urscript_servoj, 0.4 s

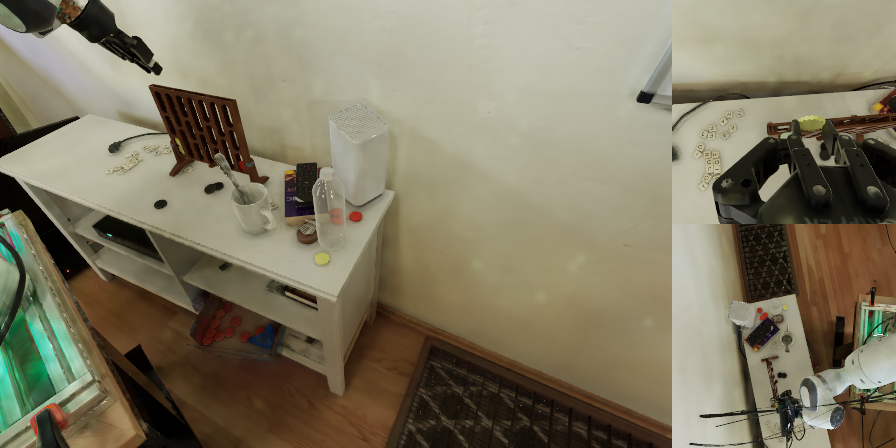R joints -26 8 57 -142 -88 162 -82, 461 297 297, 55 9 -83, 22 -97 4, 30. Camera 182 -577 570, 50 52 -70, 69 -72 -4
servoj([-0.4576, 0.1435, 0.9891, -2.4710, -1.5294, 2.8258, -1.4394])
rq_move(168)

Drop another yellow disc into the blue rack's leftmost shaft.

servoj([-0.4306, 0.2438, 0.9652, -2.4215, -1.8492, 2.8500, -1.2416])
rq_move(255)
